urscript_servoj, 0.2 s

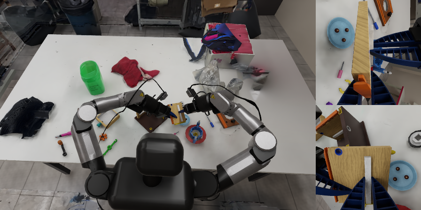R joints -101 -86 81 -97 46 -60 92, 423 -141 144, 19 60 -78, 47 -75 -46, 10. L joints 65 166 79 -90 -14 -41 -99, 386 -101 140, -7 -79 -60, -19 -58 79, 12. Camera -130 -32 1051, 55 3 -83, 5 -100 0
servoj([-1.7570, -1.5012, 1.4222, -1.6991, 0.7977, -1.0529, 1.6059]) # right
rq_move(229) # right
servoj([1.1287, 2.8964, 1.3720, -1.5675, -0.2369, -0.7098, -1.7343]) # left
rq_move(225) # left

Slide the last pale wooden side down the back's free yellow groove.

servoj([-1.7570, -1.5016, 1.4222, -1.6991, 0.7976, -1.0518, 1.6059]) # right
rq_move(197) # right
rq_move(255) # left
